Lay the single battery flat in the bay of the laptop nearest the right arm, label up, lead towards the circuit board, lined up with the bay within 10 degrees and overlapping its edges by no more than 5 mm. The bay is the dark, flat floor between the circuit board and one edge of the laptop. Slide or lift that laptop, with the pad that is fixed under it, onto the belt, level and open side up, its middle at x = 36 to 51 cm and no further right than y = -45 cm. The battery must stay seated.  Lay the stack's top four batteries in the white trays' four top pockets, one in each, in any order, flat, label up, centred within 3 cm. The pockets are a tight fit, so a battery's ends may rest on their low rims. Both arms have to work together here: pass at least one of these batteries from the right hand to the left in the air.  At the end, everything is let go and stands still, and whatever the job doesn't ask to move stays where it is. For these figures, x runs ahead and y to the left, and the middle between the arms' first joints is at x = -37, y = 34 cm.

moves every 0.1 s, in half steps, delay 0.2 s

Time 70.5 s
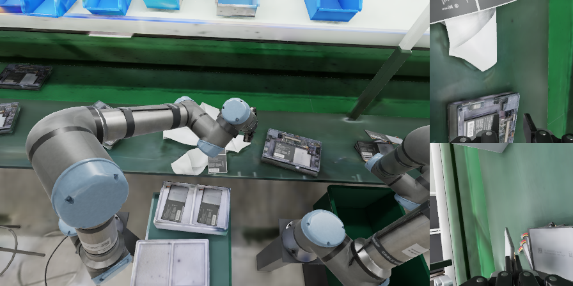C557 R711714392525555579483583447005 L545697396535584542518450585029

R299464504483496504495 L502498505
R285478505481496505495
R278486502479496504495
R275490503479496504495
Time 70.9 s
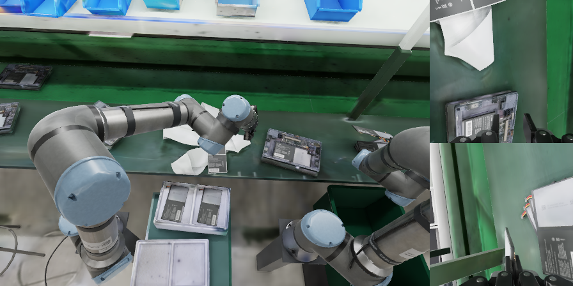C557 R689708393523560576482580442005 L545697397535584541519451585029

R274492500479496504495
R274492500479496504495
R274492500481494505495
R276494501480494507495
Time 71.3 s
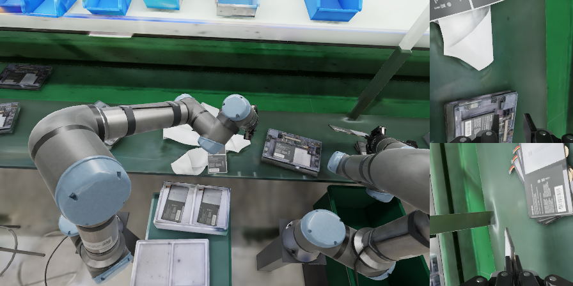C557 R662707394520568571482574435005 L545697397535584541519451585029

R276494501480494507495
R277494499479496504495
R279494500479496504495
R279492500479496504495
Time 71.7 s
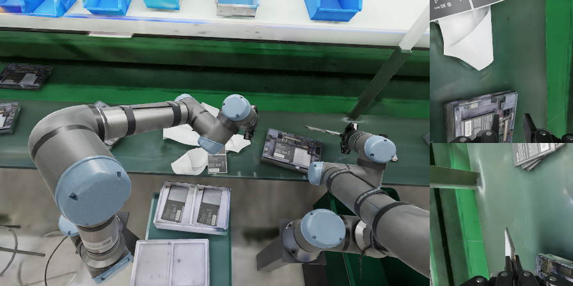C557 R634706395516575565481567428005 L545697397535584541519451585029

R278492502479496504495
R277488503481496505495
R275488503481494505495
R290488503483496504495
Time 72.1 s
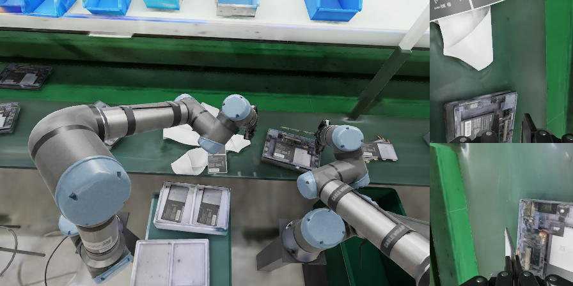C557 R607706395514581557481559421005 L545697397535584541518451585029

R306488503483496504495
R345492502486496503495
R382494502490498502495
R424496500493498501495
